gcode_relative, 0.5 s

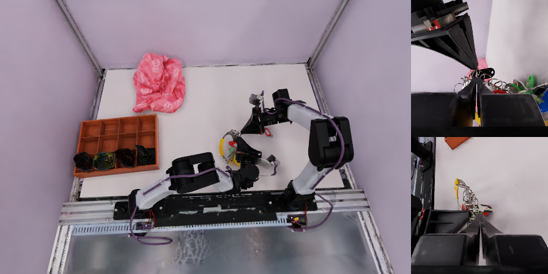R 289 -132 106, 1 94 -33, 90 -15 -40, 3. L 251 -120 92, 98 -21 -1, -3 -8 -100, 2. Camera -177 47 947, 47 -2 -89, -5 -100 0

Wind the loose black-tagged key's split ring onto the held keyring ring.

T1 G91 G1 X-6.1 Y-3.0 Z1.0 A-0.7 B-9.4 C-4.3 S0.0
T2 G91 G1 X-0.4 Y-0.2 Z0.0 A0.0 B0.0 C0.0 S0.0
